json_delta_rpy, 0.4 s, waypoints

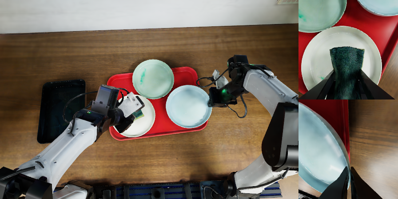R 321 -230 59, -2 27 -96, 3 -96 -27, 5. L 281 90 81, 28 -43 -86, -82 -57 2, 33. Camera 66 24 790, 36 -1 -93, -4 -100 -1

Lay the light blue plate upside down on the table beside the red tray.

{"right": {"position": {"x": 12.6, "y": -33.2, "z": 94.0}, "rotation": {"roll": -26.0, "pitch": -5.7, "yaw": 7.1}, "grip": 0.00}, "left": {"position": {"x": 0.0, "y": 0.0, "z": 0.2}, "rotation": {"roll": 0.0, "pitch": 0.1, "yaw": 0.1}, "grip": 0.24}}
